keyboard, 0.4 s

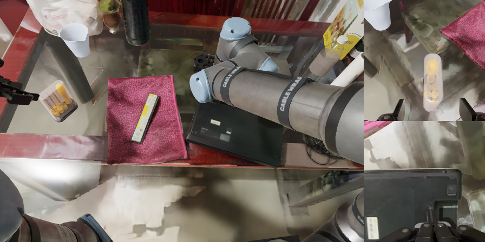R 167 701 515, 0 100 0, 29 0 96, 0. L -427 579 426, 31 82 49, 84 1 -54, 70. Camera 762, 5 86 51, 100 -6 0

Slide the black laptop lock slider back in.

R> f4 L> x1
